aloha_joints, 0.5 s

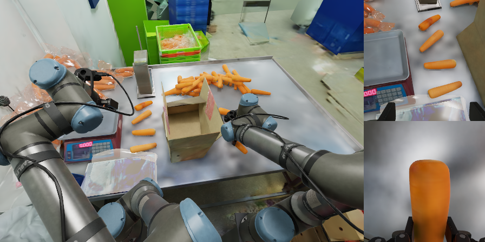R joints -67 -90 -123 -62 90 -14, 427 -266 111, -5 -3 -100, 60 -80 0, 39. L joints -45 -53 -110 -86 72 41, 370 365 429, 48 1 -88, 0 -100 -1, 88. Camera -112 24 935, 64 3 -77, 3 -100 -1
[-0.788, -0.929, -1.919, -1.496, 1.261, 0.721, 1.00, -1.168, -1.572, -2.145, -1.086, 1.565, -0.245, 0.45]

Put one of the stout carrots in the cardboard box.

[-0.788, -0.929, -1.919, -1.496, 1.261, 0.721, 1.00, -1.229, -1.505, -1.974, -1.348, 1.610, 0.096, 0.00]
